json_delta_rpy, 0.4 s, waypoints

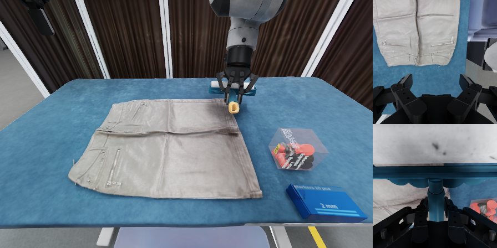R 517 -142 88, -50 7 -86, -17 -99 2, 27. L 331 253 310, 0 1 -100, -100 -3 0, 85. Camera 84 -10 361, 74 4 -67, 5 -100 -1

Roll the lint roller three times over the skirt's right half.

{"right": {"position": {"x": 13.2, "y": -61.6, "z": 1.8}, "rotation": {"roll": 1.7, "pitch": -1.5, "yaw": 37.4}, "grip": 0.00}}
